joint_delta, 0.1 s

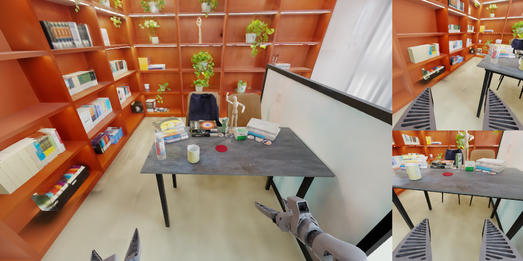R joints -84 -23 9 -118 22 -25 4, 506 -303 64, 86 12 -50, 14 -99 0, 119. L joints 114 0 16 -130 2 -7 40, 312 292 137, 81 47 -34, 50 -86 0, 119. Base. Camera 50 25 716, 86 1 -50, 0 -100 -1

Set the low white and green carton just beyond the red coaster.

B510499500
